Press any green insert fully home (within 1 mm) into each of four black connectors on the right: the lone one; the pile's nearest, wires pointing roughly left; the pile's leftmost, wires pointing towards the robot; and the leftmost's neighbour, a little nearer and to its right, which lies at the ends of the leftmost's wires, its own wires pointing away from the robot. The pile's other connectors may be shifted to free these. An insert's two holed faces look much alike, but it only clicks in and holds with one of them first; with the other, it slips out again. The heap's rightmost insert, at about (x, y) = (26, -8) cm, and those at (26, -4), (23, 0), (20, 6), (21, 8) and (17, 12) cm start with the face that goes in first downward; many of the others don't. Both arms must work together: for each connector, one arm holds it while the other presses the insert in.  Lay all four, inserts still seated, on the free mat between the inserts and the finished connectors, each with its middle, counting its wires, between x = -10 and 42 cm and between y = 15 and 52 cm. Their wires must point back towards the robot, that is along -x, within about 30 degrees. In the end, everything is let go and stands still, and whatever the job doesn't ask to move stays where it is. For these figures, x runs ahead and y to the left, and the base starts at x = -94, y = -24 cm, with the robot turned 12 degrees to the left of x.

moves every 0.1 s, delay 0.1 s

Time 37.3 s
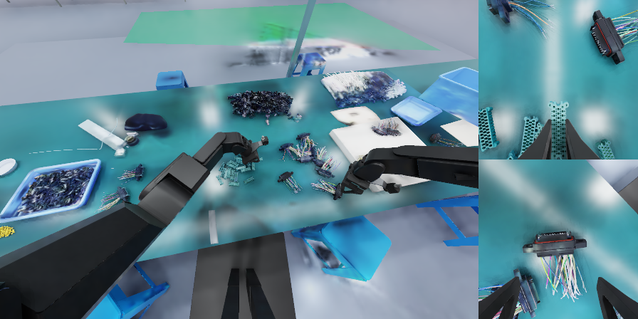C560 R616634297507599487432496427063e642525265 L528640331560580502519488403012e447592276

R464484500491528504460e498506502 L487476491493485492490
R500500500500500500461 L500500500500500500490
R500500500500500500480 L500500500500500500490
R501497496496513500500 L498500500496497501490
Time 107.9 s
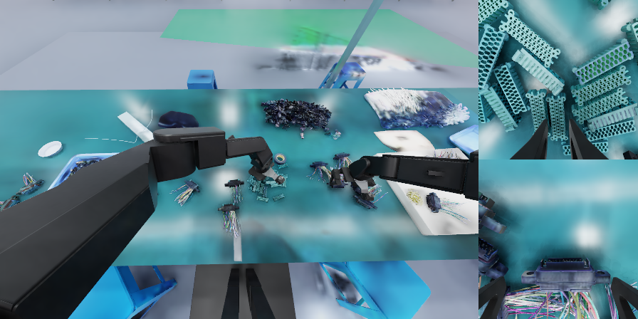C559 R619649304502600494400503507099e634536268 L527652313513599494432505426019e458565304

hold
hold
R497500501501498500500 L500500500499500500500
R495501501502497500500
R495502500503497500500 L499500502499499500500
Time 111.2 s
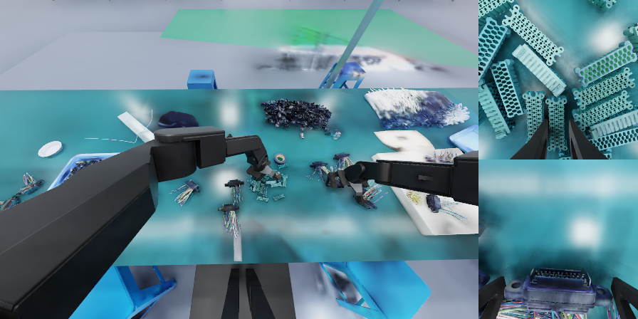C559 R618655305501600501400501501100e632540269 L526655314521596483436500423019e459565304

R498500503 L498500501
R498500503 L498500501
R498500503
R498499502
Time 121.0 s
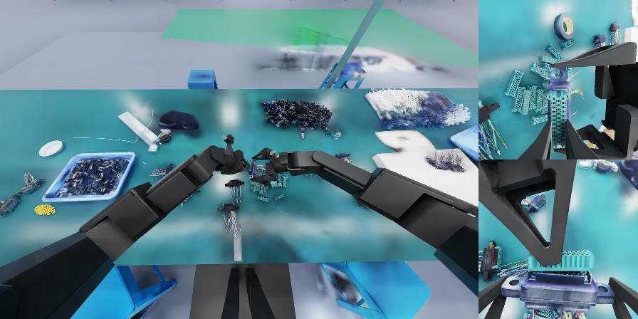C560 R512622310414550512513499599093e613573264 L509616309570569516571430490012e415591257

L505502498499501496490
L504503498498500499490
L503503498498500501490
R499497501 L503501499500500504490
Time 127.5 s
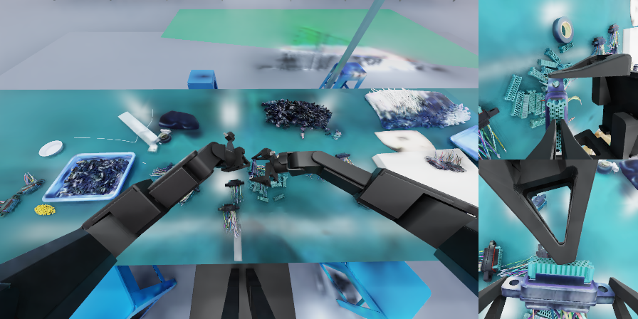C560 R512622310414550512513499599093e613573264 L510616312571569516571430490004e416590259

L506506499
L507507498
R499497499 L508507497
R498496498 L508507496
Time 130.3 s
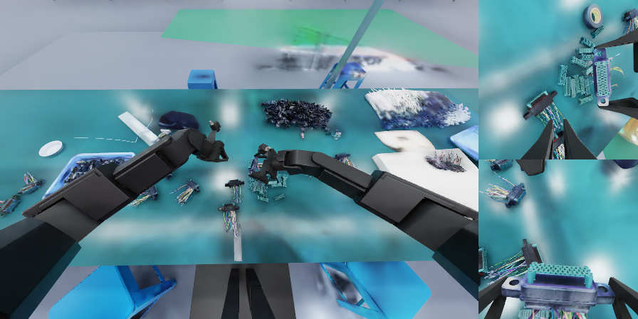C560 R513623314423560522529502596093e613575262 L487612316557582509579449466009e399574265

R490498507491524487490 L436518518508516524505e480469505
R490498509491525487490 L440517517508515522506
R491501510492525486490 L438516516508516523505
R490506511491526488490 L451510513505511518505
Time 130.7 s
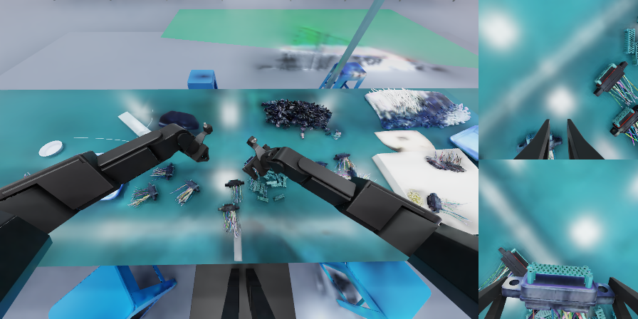C560 R511623318450578537563503578093e603584261 L465621321529595509577482439016e391563268

R489511513490527490490 L464507510503506513500
R489521517489528492490 L482501506502503506500
R491528522488529494490 L491498503
R495531524488530494490 L493496502
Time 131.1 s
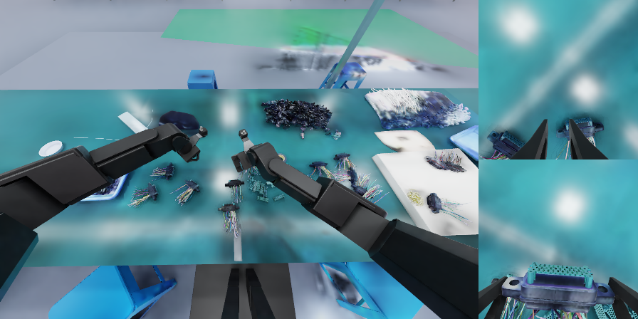C560 R505627324478589541590503542093e581592265 L452625325513599511570499429019e388558269

R497529527490529493490 L494496502
R497532520489520494490 L494496502
R497537513488511495490 L494496502
R501540506488506495490 L495496502
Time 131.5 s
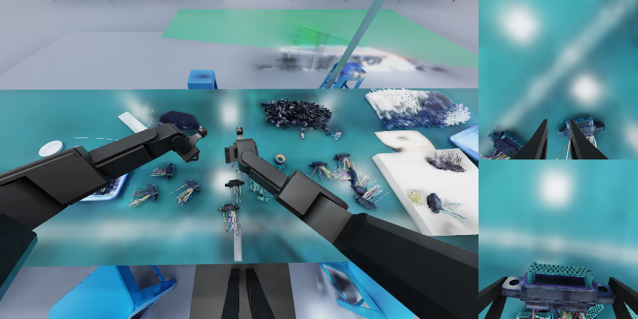C560 R501635332493594534599503513093e563594269 L452625325513599512570499429019e388557269

R503539504488503495490 L498497501
R503527502492502496490 L500498501e499493503
R507516503496502497490 Le499493503
R508510502498501498490e502494507 L499498500
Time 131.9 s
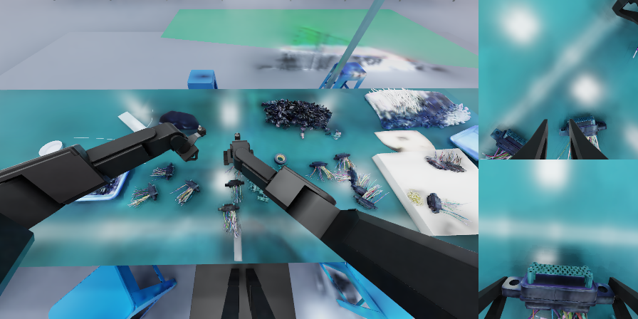C560 R499648333497598521600501508093e555593272 L451625325513598512571500429019e388556269

R507510502e502494508
R510506504500500496514
R511506501499501496508 L501500498
R510505500499501496508
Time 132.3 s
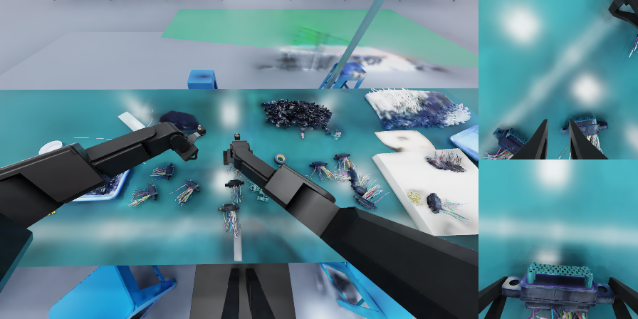C560 R498649334495598521600503508095e555592273 L450625326512599512571500429019e388555270

R510505500499500497500
R509505500499500497500
R510505500499501497500
R508503501
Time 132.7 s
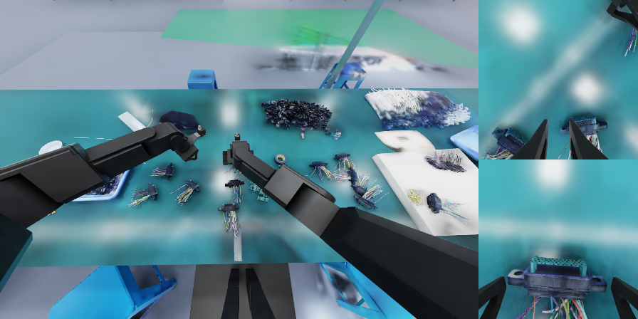C560 R498650333496598521600502507099e555592273 L450625325512599512571500429019e388555270

R506502501
R505501501
R505501500
R505501500
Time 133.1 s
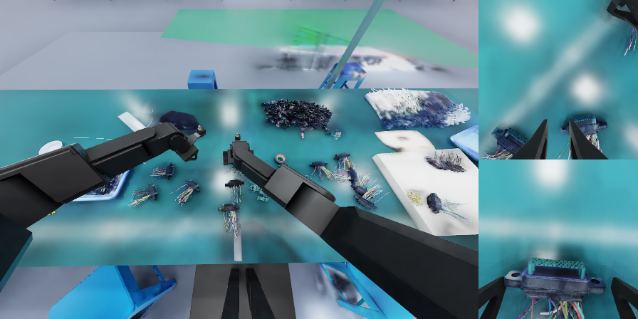C560 R499650334497598520600501508100e555592274 L450625325512599512571500429019e388555270

R505501500
R504501500
R504501500
R503500500
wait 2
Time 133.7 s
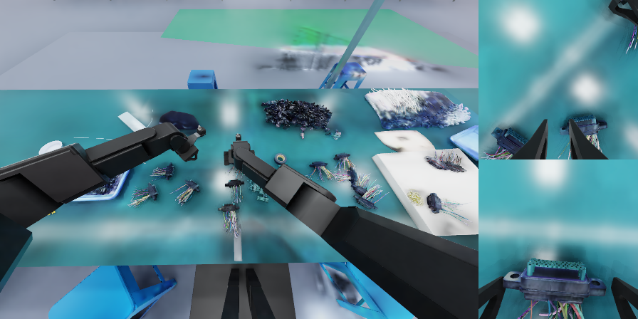C560 R500651334498598520600501507100e555592274 L450625325512599512571500429019e388555270

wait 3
R495489499501499500500
R490479499503499500500
R493465502508499501500
R496456503511499503500
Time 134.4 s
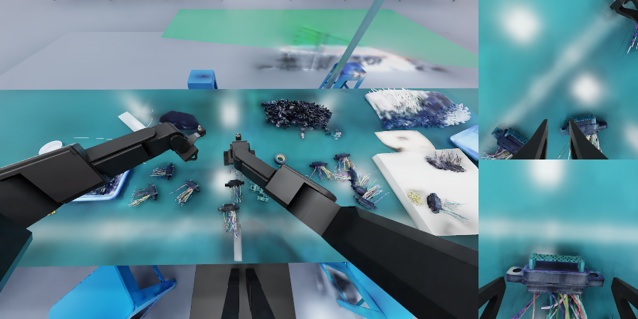C560 R500647333500598521600499506100e557592274 L450625325512599512571500429019e388555270

R525466502506497502500 L509500499500505499500
R549480497498497500500e554491502 L518501498500509498500
R569488498495498499500e565486501 L536503497500517497500
R571486501496497498500 L553505497501524496500
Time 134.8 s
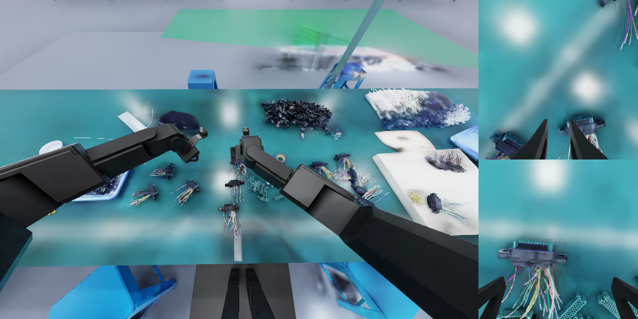C560 R509638332498597524600500508100e567591274 L452625324513599511567499425019e388555270

R564481501496497500500 L562508498501527495500
R561481501495498501500 L560510498500527496500
R566482502497499500500 L555511500500527497500
R569484502498499500500e556468491 L557510500500527497500
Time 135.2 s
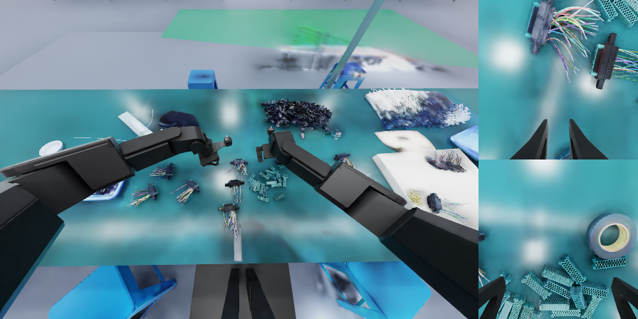C560 R541636330502599513599497513100e594583270 L478628319526597501527494404019e401559281

R568488500501498501500e555467485 L557511501501526497500
R572490502507497498500 L557512500501526497500e554508528
R566494496506498500500 L556514500501526497500e559507526
R565498493506498501500 L558515500500525497500
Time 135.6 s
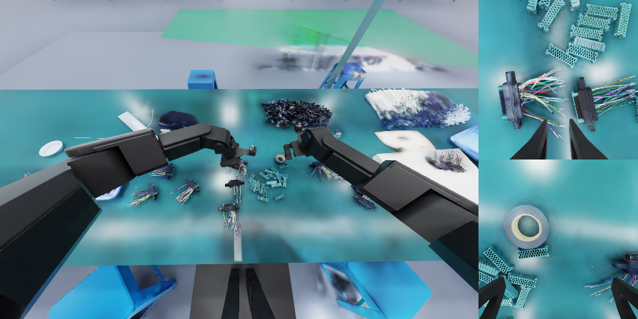C560 R570632331502599517599495516100e615571263 L501631316531594490485494401019e420562293

R568500493506498501500 L556515501500526498500
R572499494506499500500 L556515502501526498500
R564507496505500499500 L543519503500518499500
R552517495503500499500 L531522503500512500500
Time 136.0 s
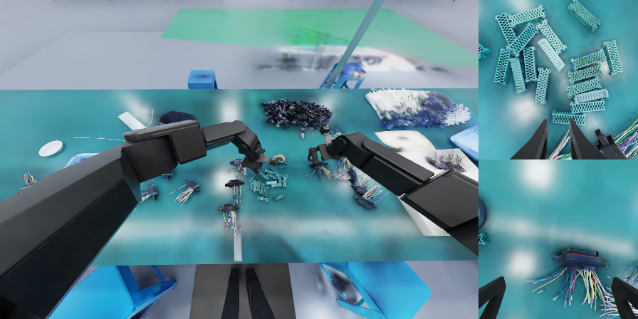C560 R596631329500596527598494520100e629562251 L525637313532592478448497415019e445561301

R525530495 L511528505500505502500
R508538495 L499529507500500504500
R497529497 L494522507501498504500
R486523496498499502500 L496515503500498503500
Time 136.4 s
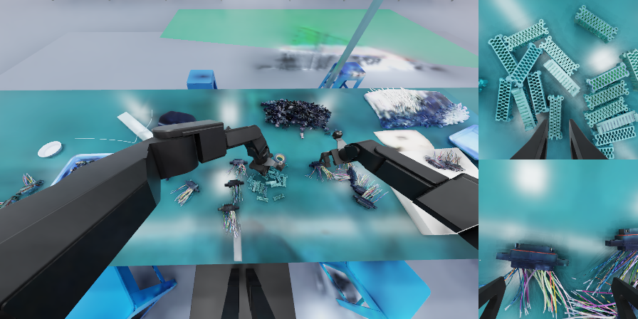C559 R610642332503595530598491518100e631562250 L530648316530592475441497420019e459563305

R485513497499498503500 L502506499
R489508498 L503504498
R490506498 L502503498
R488505498 L502504498
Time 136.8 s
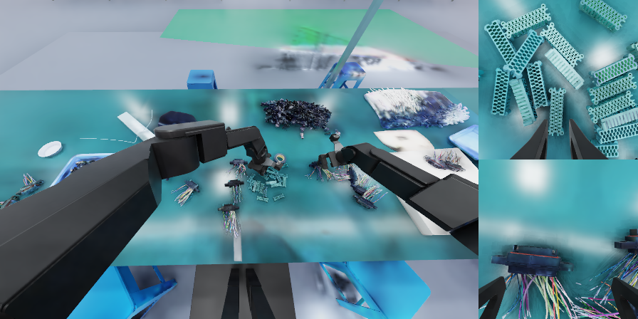C559 R610645331502596529598492519100e630564251 L529650317530592475442497419019e460563305

R488505498 L502503498
R487505498 L501504498
R489504498 L501503498
R493502499 L500503498
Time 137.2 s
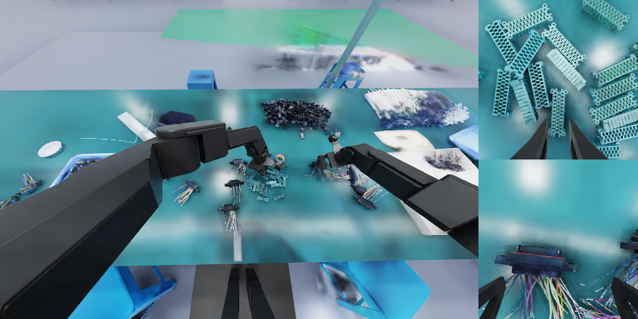C559 R608647331501596529598493519100e630565251 L530650318529592476442497419019e461563305

R498499500 L500501498
R499498501
hold
hold
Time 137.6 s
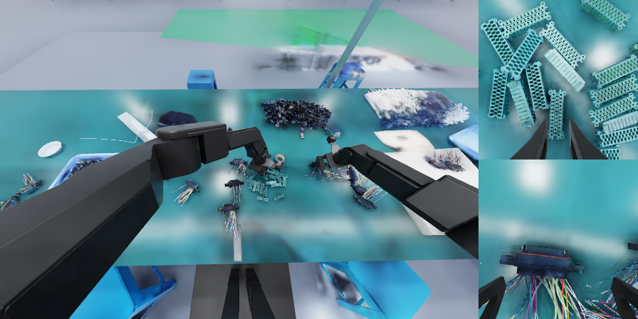C559 R607647331500596528598494520100e629566251 L530651317529592475442497419019e461564305

hold
R495493503501507500500
R490487504501513501500
R482494506502512503500
R481503508503511504500
R489510503501507503500
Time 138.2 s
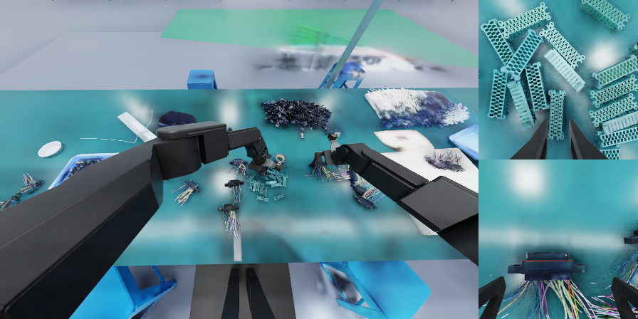C559 R605645332505595530600493506100e628568251 L530651317529592475442497419019e461564305

R496510499
R506505499
R506501499
R503499500
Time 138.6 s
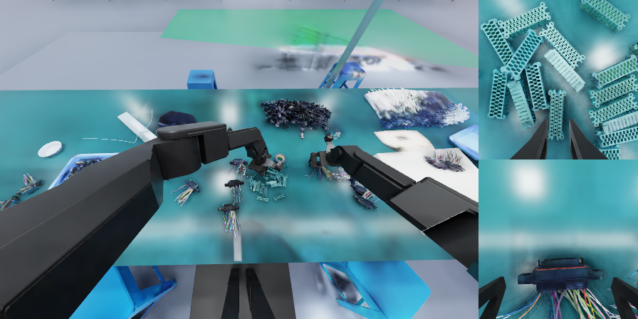C559 R602649333504595530600496500100e625572252 L530651317529592475442497419019e461564305

R502499500
R502499500
R502499500
R502499500
R502499500
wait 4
R502500500 L500501501501501499500
R503501500 L500502501502501498500
R503502499500499500500 L499503501
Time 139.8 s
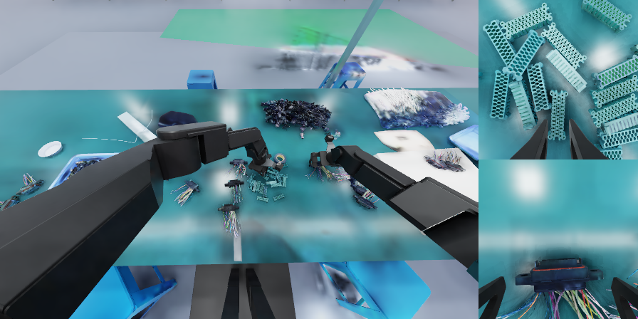C559 R603649333504595530600496500100e625572252 L530651318530592476442498419019e461564305

R502503500 L498503499501502499500
R502502499 L497503500
L497501500
L498500501
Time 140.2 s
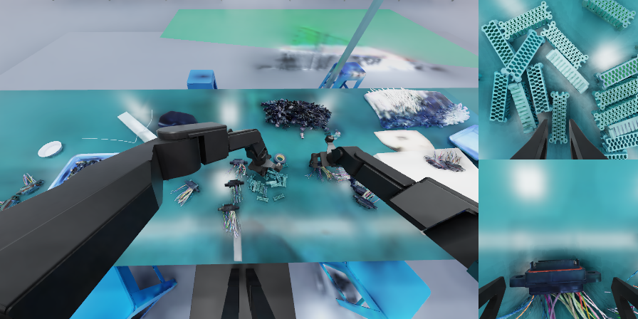C559 R603650333504595530600496501100e625572252 L530652317531592476440500420019e461564304

L498500501
L498500501
L498500501
L498499501
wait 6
R499500500500499501500 L500499500
R499501500500498502500 L500500500
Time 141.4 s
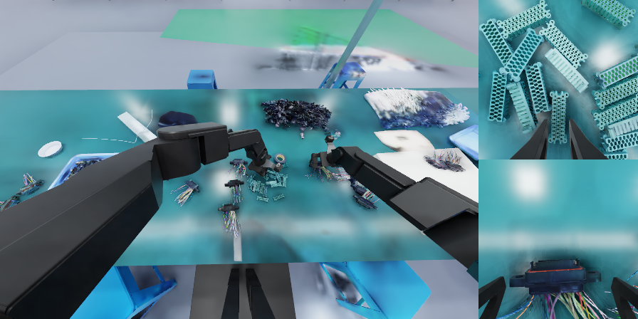C559 R603650333503595530600496501100e625572252 L530652317531592477440500420019e462564304

R500502499 L500500500500501499500
R503503499499499501500 L500501500
R502503499 L499501501501501500500
R503502500500499501500 L498501502
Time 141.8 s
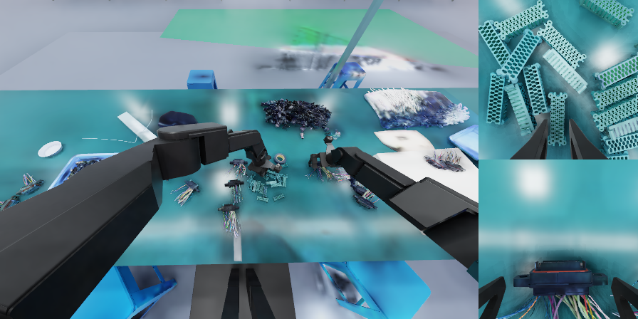C559 R602651332500595530600499503100e625572252 L530653317531592476439500421019e462564304

R501502501 L499501501
R502504500 L500501501
R502505500 L499502502500500499500
R500506500 L499503502
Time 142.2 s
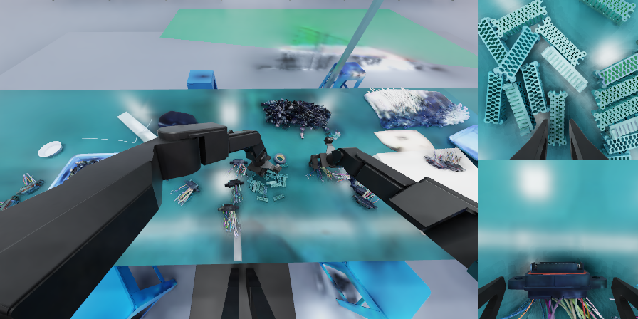C559 R603652333500595531600499504100e625572252 L530654317532592477438501421019e462564304

R499506500 L498503502499500501500
R499507500 L498503503
R499504499 L499502504
R500502499 L499501503
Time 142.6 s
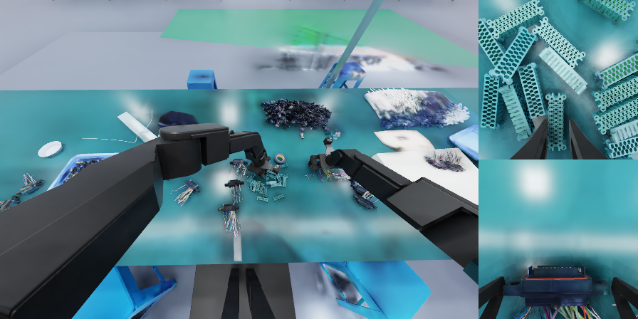C559 R603654333499595531600500504100e624573252 L530655317532592476437501422019e463564304

L498500504
L498500504
L498500504
L499500503
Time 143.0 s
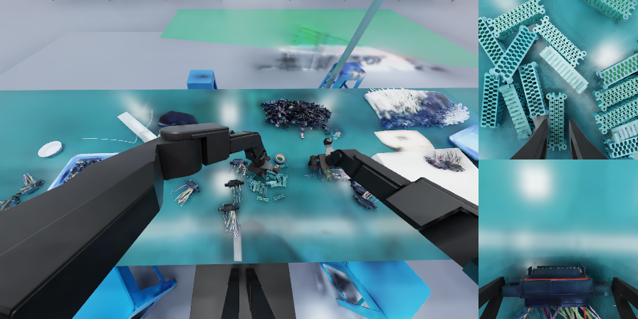C559 R603654333499595531600500504100e624573252 L530655317532592476438501422019e463564304

hold
hold
hold
hold
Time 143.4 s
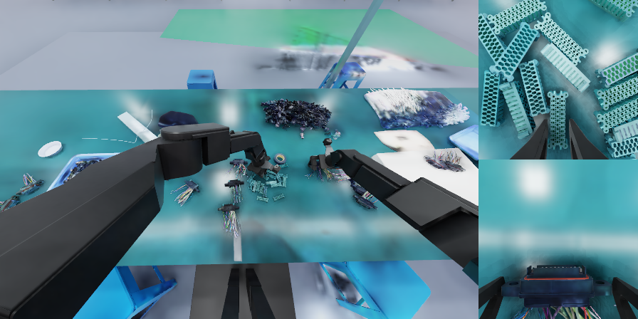C559 R603655332499595530600500504100e624573252 L530655318532592476438501421019e463564304

hold
R499499501500499500460 L500499500500501500480
R499499501500499500460 L500499499500501500480
R500499501500500499460 L500499499500500500489
R500499500500500499460 L501499499500500500489
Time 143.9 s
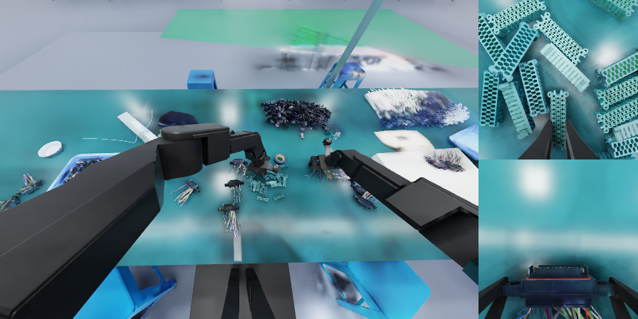C559 R603655332499595530600500505093e624573252 L530655318532592476438501422012e464564304

R499500500500499500460 L500498499500500500489
R499489500 L500488500
R500480500 L500478499
R496465500502498500490 L498470500497494496490
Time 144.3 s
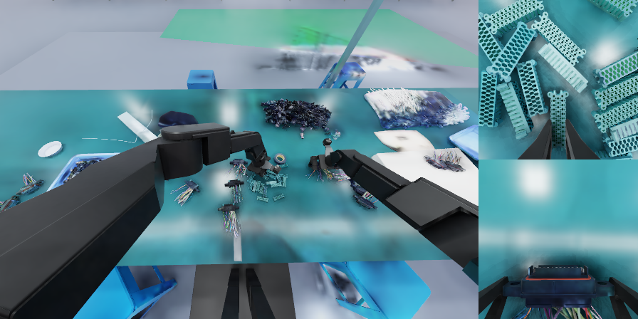C559 R602654332499596529600500505093e624572252 L530654316530592475438499422012e462564304

R496454501504497499490 L492466505495488495490
R489445497508493500490 L481468507492479494490
R476441494511490502490 L478470503489472492490
R457453486517483506490 L475473498487470492490
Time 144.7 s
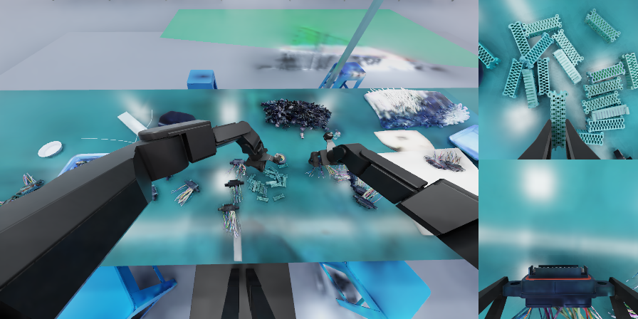C559 R595641331496594534599500512093e628569249 L526642319540588476458494409012e448565303

R443465483522477509490 L475475493486471492490
R440479473521476508490e505502471 L479470496487472491490e447520466
R442481474522476508490e502505476 L479467496488472491490e451518463
R441481478521476511490 L479467496488470491490
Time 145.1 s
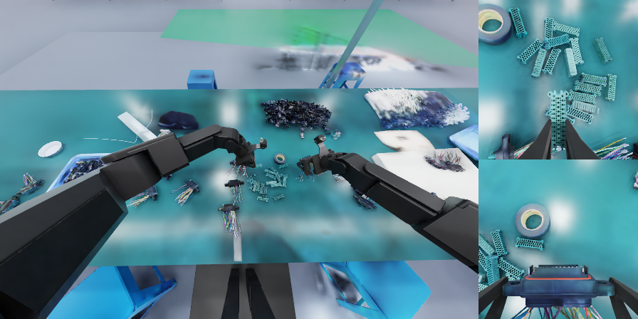C559 R572631324472579554590503542093e631568240 L517633320557580481501476403012e426573293

R440482482519476511490 L477467495488472492490
R439488485514474513490 L478465495489472492490
R436493487510472516490 L479464496489472492490
R444496497510473514490 L480464493489472491490
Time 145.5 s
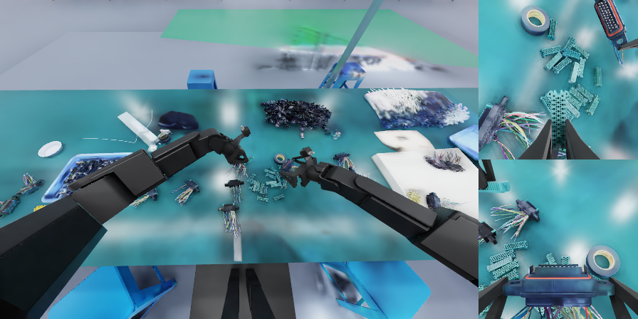C559 R550625316442559556571503570093e629571238 L508624321568573494536460416012e412577281

R449495504509474513490 L480466495489472492490
R448496503508474513490 L486470492489472492490
R447498502509474513490e465518540 L491472492490472492490e497520464
R460499504506481510490e470514532 L498475487489472491490e507524465
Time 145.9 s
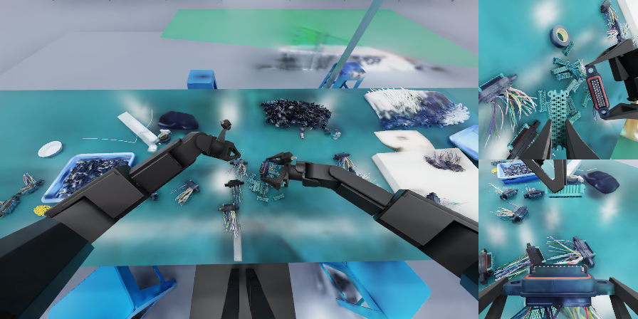C559 R522624311410534526529502596093e619578252 L499614322571568515566441453012e404583266

R473499507503489507490 L502477487489471490490
R492498506503495502490 L515485484493481491490
R501499507 L520494484496487493490
R504497504 L519506486498493497490
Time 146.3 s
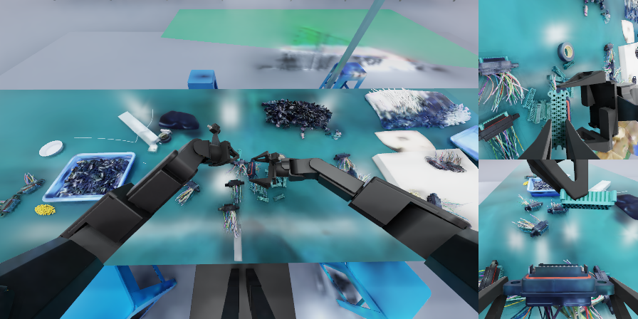C560 R511622309404525513513500599093e611579258 L498608316569566529572432485012e408588254

R504496504 L520510485
R503495504 L511507490
R503495504 L504503494
R503496504
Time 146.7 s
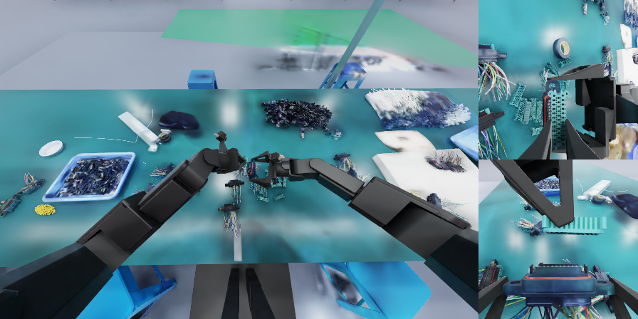C560 R511622309404525513513500599093e611579258 L505611311569565532570429491012e414593250

R503497503
R502497502
R502498501
R502498501
R502499501
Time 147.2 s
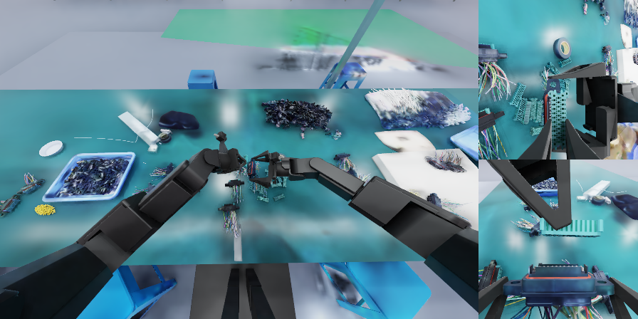C560 R511622309404525513513500599093e611579258 L505611311569565532570430491012e414593250

R502499500
hold
hold
hold
hold
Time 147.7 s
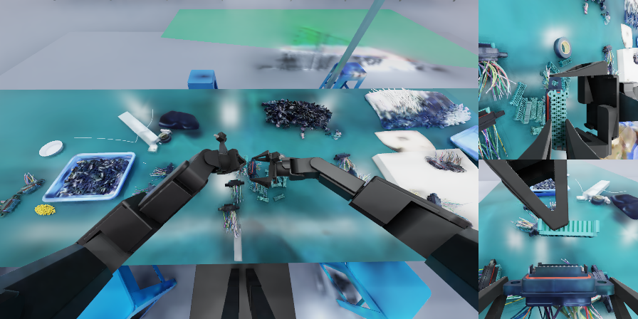C560 R512622310404525513513499599093e611579258 L505611311569565532570430491012e414593250

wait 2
L502503500501500500490
L503507499502499501490
L503509497
L506510495500500502490
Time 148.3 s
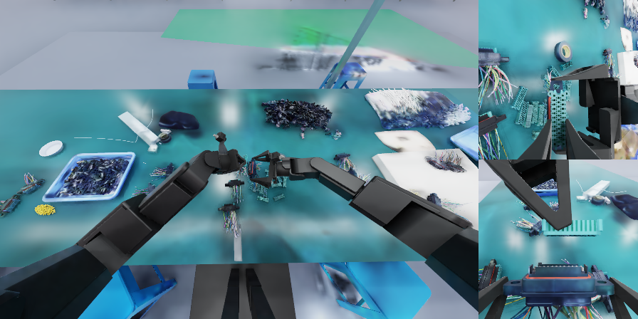C560 R512621310404525513513499599093e611579258 L505612311568564535571430490012e414593249

L507508496
L508506495500500501490
L505506497
L505505497
